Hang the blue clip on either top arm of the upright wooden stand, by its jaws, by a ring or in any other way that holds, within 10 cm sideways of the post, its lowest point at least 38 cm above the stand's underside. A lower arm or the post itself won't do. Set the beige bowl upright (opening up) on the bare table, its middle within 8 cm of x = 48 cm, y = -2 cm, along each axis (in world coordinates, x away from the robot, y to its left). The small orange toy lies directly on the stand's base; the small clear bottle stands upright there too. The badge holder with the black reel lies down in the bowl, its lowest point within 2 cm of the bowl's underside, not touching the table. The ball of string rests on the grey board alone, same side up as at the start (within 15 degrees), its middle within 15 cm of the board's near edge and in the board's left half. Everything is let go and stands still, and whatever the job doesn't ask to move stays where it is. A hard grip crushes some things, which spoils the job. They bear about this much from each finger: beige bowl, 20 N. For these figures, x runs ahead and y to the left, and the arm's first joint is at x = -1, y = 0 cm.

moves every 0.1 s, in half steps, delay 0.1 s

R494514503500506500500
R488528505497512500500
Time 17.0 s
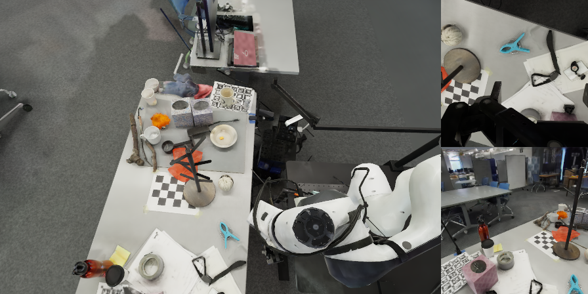C563 R531697276489599509515510402087e654628304

R474568513494526500500
R458602519493540501500
R449638525490552501500
R446660524489560499500
R449670522489564499500
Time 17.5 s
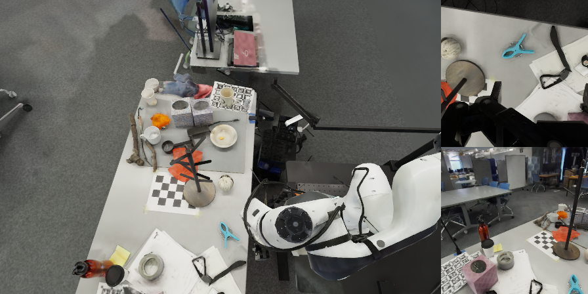C563 R527711279491599508496507400087e648627303

R451674518489566499500
R453678516490570498500
R454682515490572498500
R453682516492572497500
R453680516493568498500
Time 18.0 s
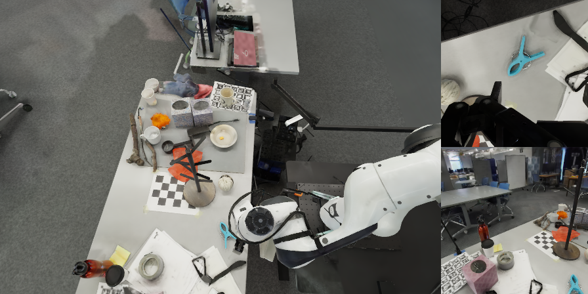C563 R519745283495600504455502411087e627627302

R454678515493568498500
R455676513494566497500
R457668512494564497500
R454658512494560497500
R457624509496548498500
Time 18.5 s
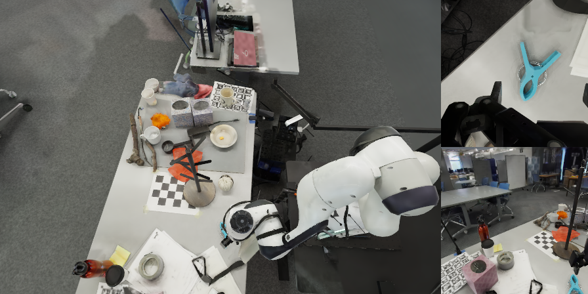C563 R515777286499600501423500436087e602634305

R462594505499536499500
R467552500501522501500
R473522497503512503500
R479502498503506503500
R483494499
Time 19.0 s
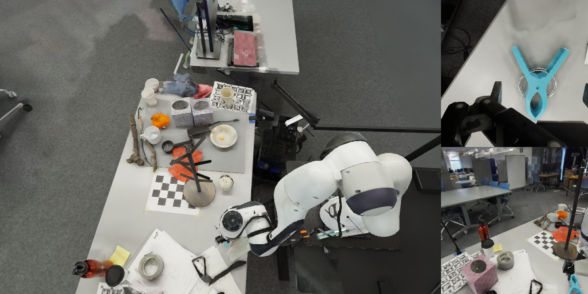C563 R511792287502600499413501451087e588642307

R487494501
R489496502
R491498502
R496500501
hold
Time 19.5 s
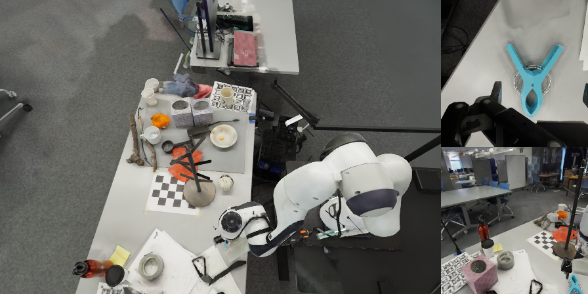C563 R510792287501600500412500453087e587643306

hold
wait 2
R501510501
R501518501
R501542501
R500560500
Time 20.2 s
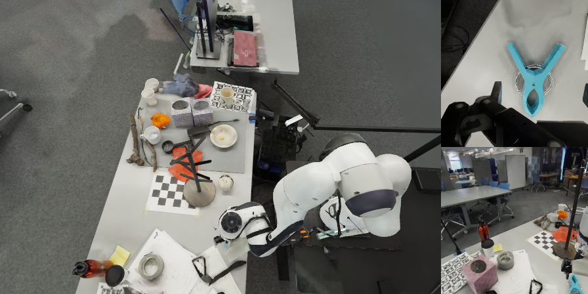C563 R510793287501600500412501453087e586643306

R497574497
R497582494
R496574490
R498564486
R500544479
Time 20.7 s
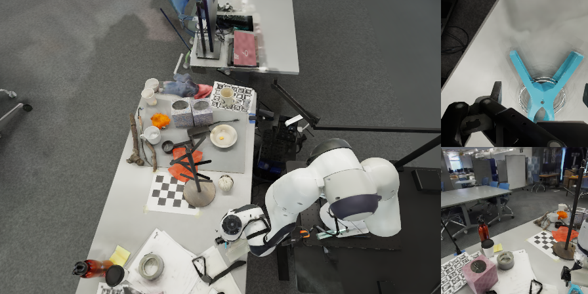C563 R511806287502600501412502453087e579650305

R503528476
R504512475
R504504475
R504500480
R503500486
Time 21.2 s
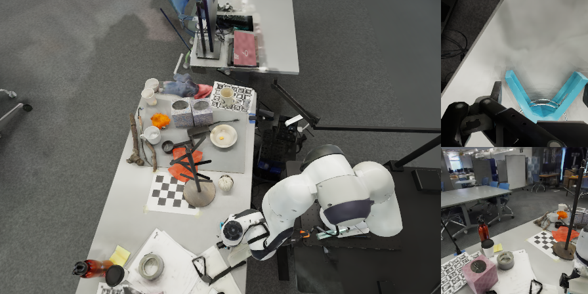C563 R513810283502600501412502452087e577653303

R502500493
hold
hold
hold
hold
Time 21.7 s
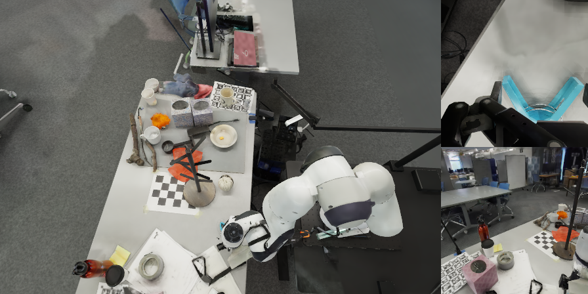C563 R512810282501600501412501453087e577653302

R504500499
R506500500
R506498500
R503498500
hold
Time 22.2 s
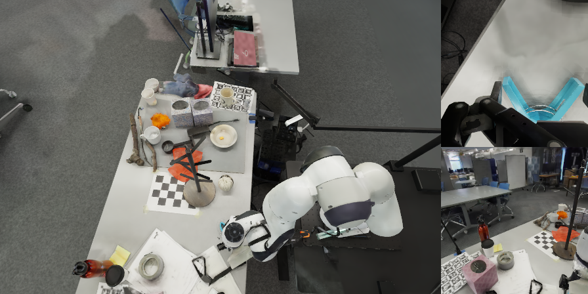C563 R513810281501600500412501453087e577653302

hold
hold
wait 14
R503500500500498500460
R503498500500498500460
R503498500500498500460
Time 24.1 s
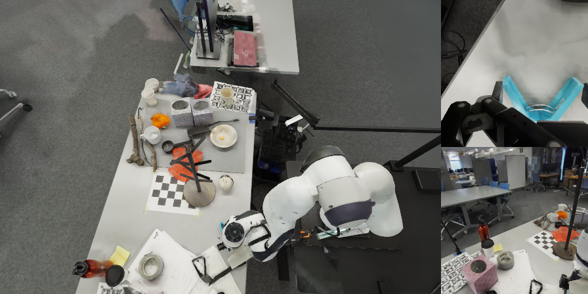C563 R513810281500600500412500453081e577653302

R504498502500500500460
R506502500500500500460
R506502500500500500460
R503502500500500500460
R500502500500500500462
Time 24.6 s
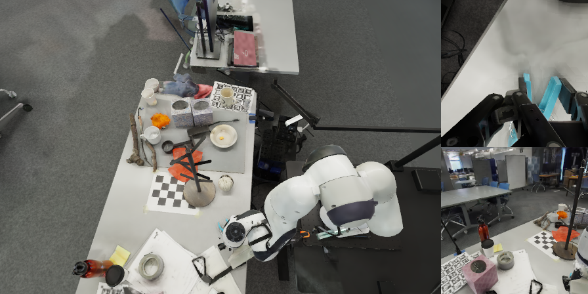C563 R513808282500600500412500452035e578651302

R500486500500500500471
R500468500500500500480
R499442499500500500481
R500420500499500499481
R504420499
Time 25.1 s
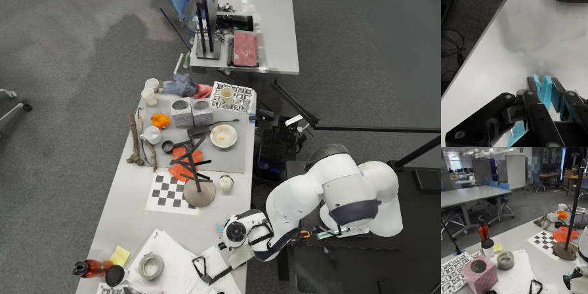C563 R512805282499600501412499452020e580649302

R506428500
R508452500
R510474499
R509490498
R507498496496498496490
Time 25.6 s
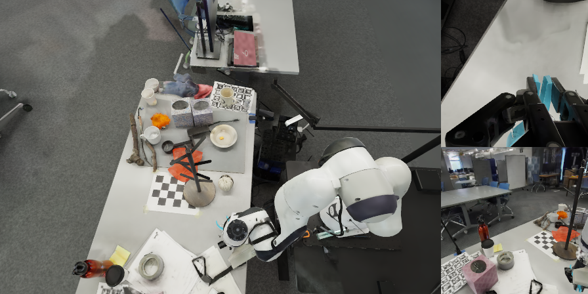C563 R512795282498600501412499453020e587643303

R504500496496498496490
R503498494
R499498496
R497498497
R496496498
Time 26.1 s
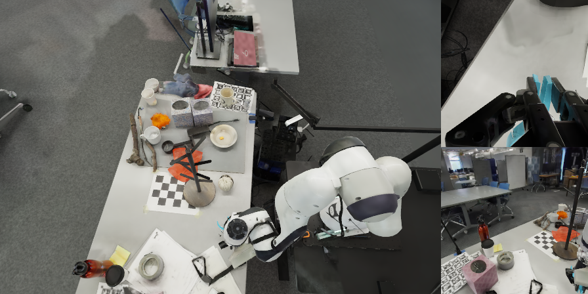C563 R514795282500600500412500453020e587643303

R496496498
R494498500
R496500498
hold
hold
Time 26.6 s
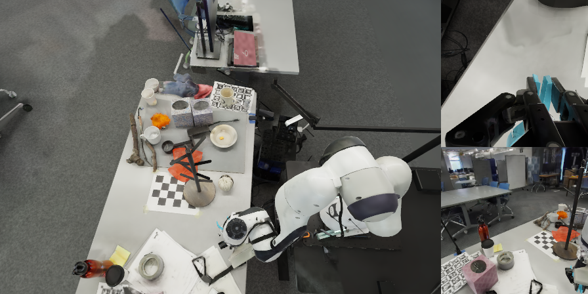C563 R513795282500600500412500452020e587643304

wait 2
R507490507501496501490
R515476513500492503490
R534446531498484507490
R556418546495476510490
R578386564495470515490
R594362577495464521490
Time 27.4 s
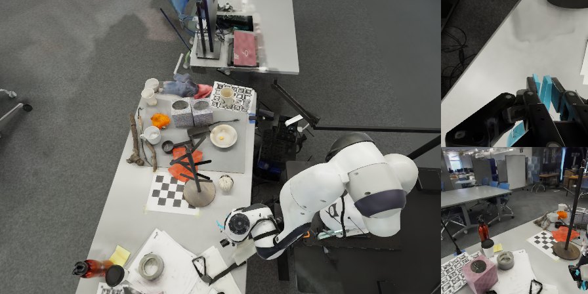C563 R515789284499600497416497445020e594639305

R599350588498460521490
R599344597502458523490
R587348599505460517490
R575352600506462513490
R560352605507462510490
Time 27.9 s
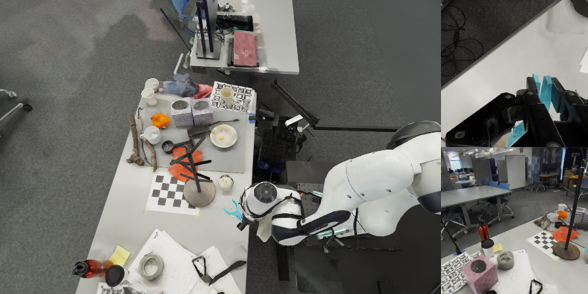C563 R528764299491599492433488426020e625627304

R550352609507462510490
R540354609505462514490
R534358612503462519490
R519364613502462526490
R507370615499462531490
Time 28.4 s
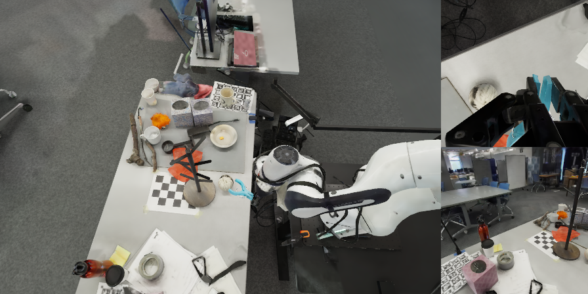C563 R535737317485598490454484412020e653628302

R493370620497462538490
R486370624495462542490
R473374619494464546490
R462380610492466548490
R437390606492466553490
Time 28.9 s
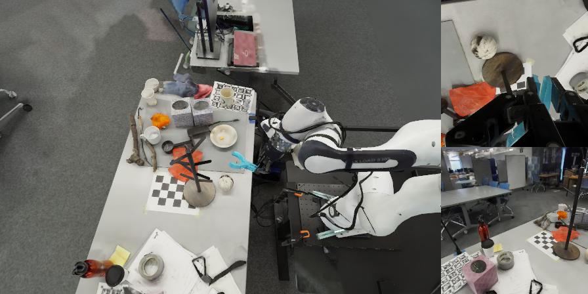C563 R534710342462590479485472405020e666631307

R417400608492466559490
R396418603493468561490
R381438603496474558490
R382472578501484543490
R389500553504492529490
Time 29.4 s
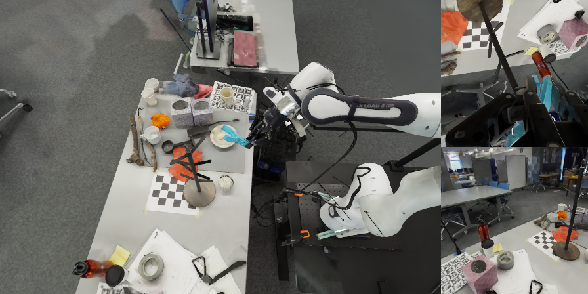C563 R520692356436567461518465408020e664632319

R409520528508498515490
R430528515508502506490
R454526518507506502490
R471520524506506500490
R482514530506508500490
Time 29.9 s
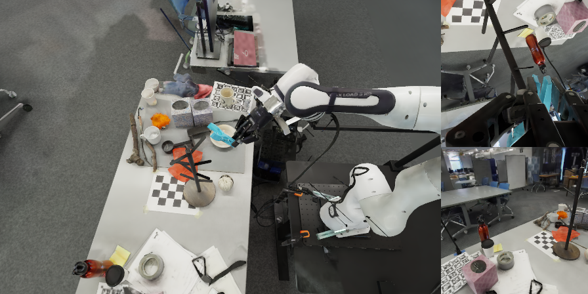C563 R511693355434563459524467409020e656630324

R484510533506508500490
R484512530506508500490
R485512528506508500490
R486512523504506499490
R489510515
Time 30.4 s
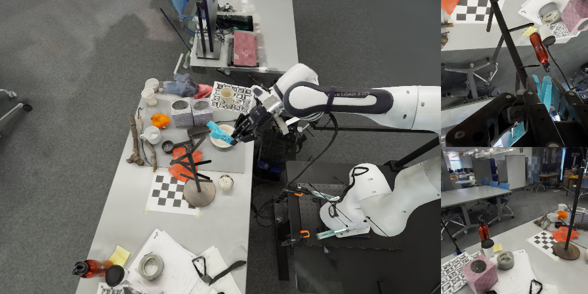C563 R510694357432563461523468408020e655630324

R492506510
R496502504
hold
hold
R504498499
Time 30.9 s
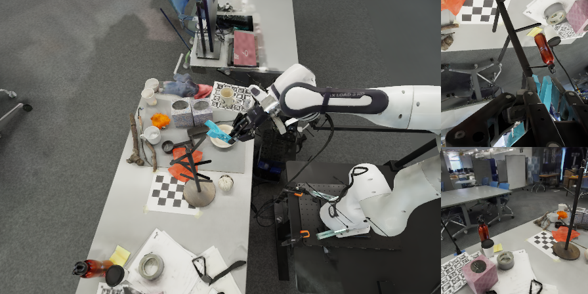C563 R508695359432564463521469407020e653629324

R504500499
R504500499
R504500499
R504500499
R504500499
R503500497
R503500497
R503500497
R503500497
R503500497
R503500497
R503500497
R499502493
R496506490
R485514478
R476520468
R466524463
R459528461
R456528464
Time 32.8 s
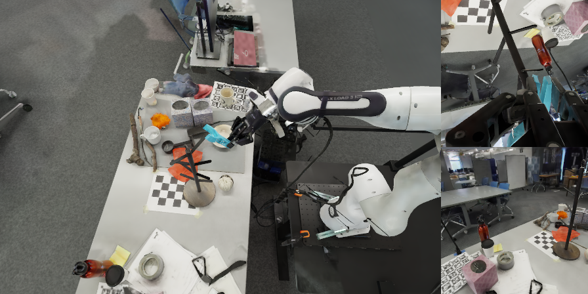C563 R506697355433564462522468408020e652629325

R456530470
R459528475
R463526480
R469522487
R473516492
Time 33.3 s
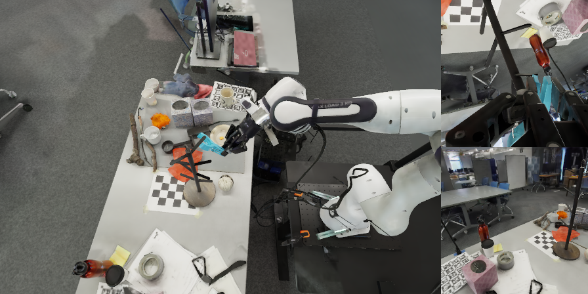C563 R501701349433564462522468408020e648628325

R479512498
R482508501
R484506501
R486504502
R486504502
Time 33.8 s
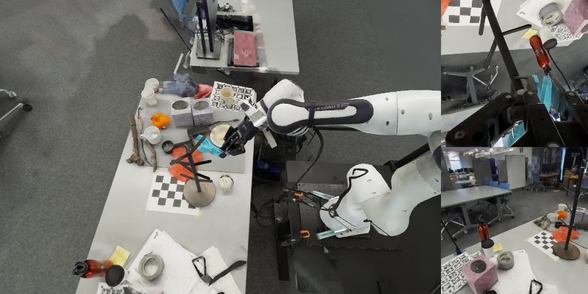C563 R500702348433564462522468408020e647628325

R487506501
R490504501
R493502501
R496498504
R497496503
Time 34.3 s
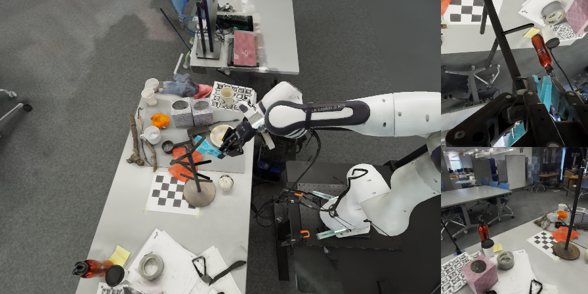C563 R498703348433564463521469407020e645628324

R500494503
hold
hold
hold
hold
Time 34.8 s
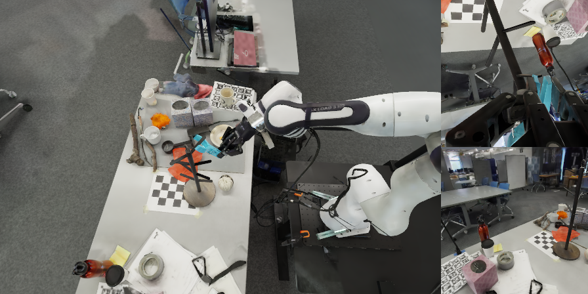C563 R498702348432564463521469407020e645628324

hold
R503500500499500499540
R503500500499500499540
R500498500499500499540
R499496501499500499540
R497496500499500499540
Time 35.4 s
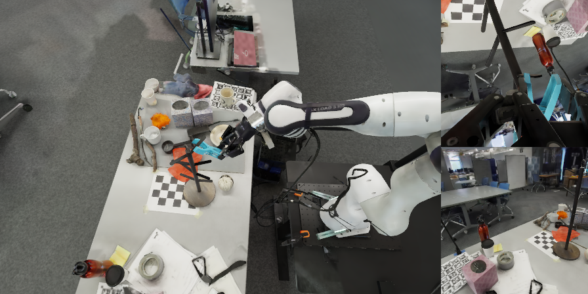C563 R498702348432564463521469407043e645628324

R496494501499500499540
R494496500499498499532
R496496498499498499523
R496498498497498497514
R500502497497498497506
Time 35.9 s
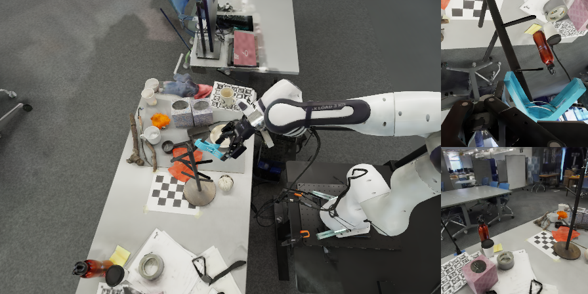C563 R497700349431563464521470407085e644628324

R506498500
R510494505
R524482511
R537470517
R551458521
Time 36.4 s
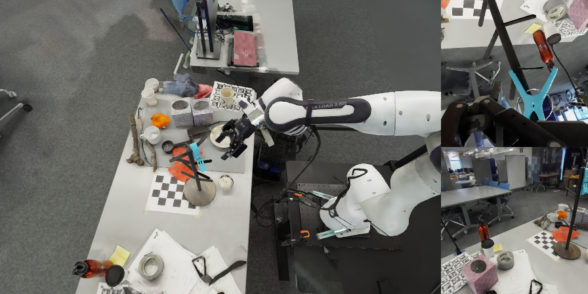C563 R498699350431563464521470407088e645628324

R561446520
R559450514
R553456508
R540474499
R527490491497500494500
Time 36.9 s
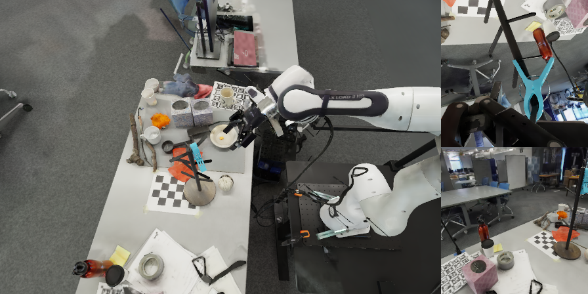C563 R505691356431562463522470407088e652629324

R519500488499500493500
R515506487499500493500
R516508488499500493500
R516508491499500493500
R515506492
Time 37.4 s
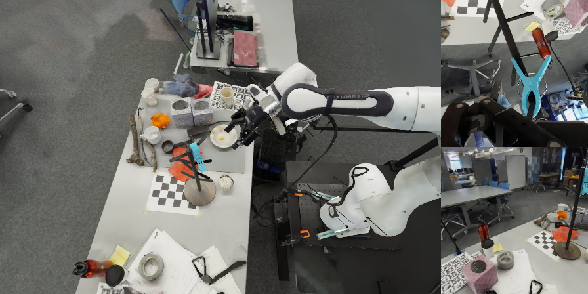C563 R506690355432563463522470407088e654629324

R512502495
R509500495
R504500496
hold
hold
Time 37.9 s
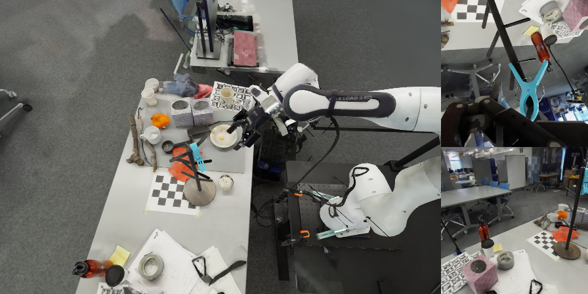C563 R508691354433564463521468407088e656630323

hold
hold
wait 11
R502512511496506490460
R507526523495514480460
R520560549488534454460
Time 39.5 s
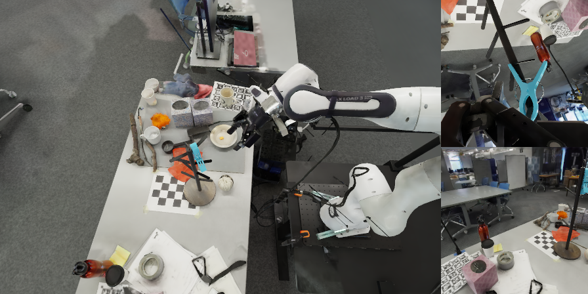C563 R508691355433565463519467407080e655629323

R532586571483550431460
R535612592481570417464
R529628606481584411473
R519640613484594414483
R509646616487600420492
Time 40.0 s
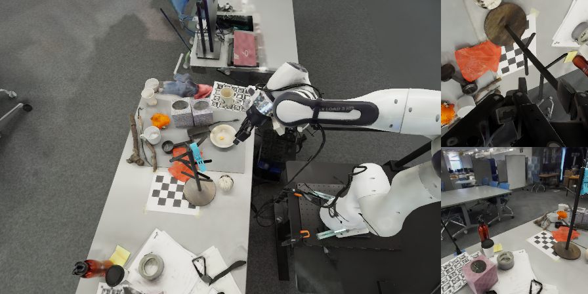C563 R516711369457588478462461416030e641628319

R502646618491606427500
R497646619495608435500
R490640614497608446500
R485634614499606455500
R478634615499606466500
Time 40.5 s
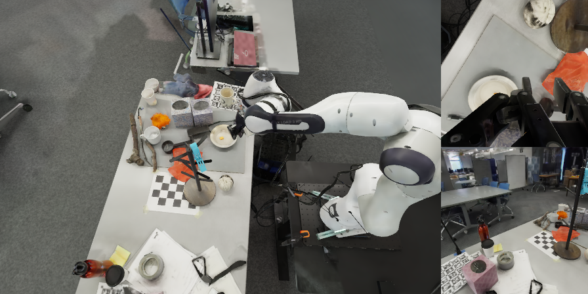C563 R518735386483598491411481459030e617630321

R470634622500608473500
R463638623501612480500
R456642624502614485500
R446642622509614483500
R436642620515614481500
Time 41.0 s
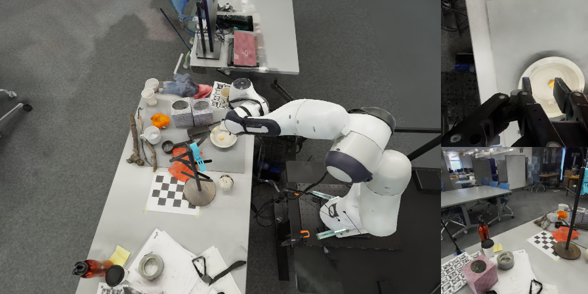C563 R517761405497600497404498527030e591644327

R425634614521610478500
R419628607525604477500
R428600584521580481500
R440574565516560485500
R457540542510536493500
